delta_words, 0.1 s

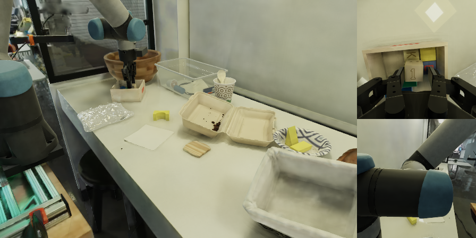R -226 347 1051, 0 100 0, -13 0 -99, 40. Camera 417, -1 45 89, 100 3 0

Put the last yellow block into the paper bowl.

R up 17 away 1 tipaway 0 close 1
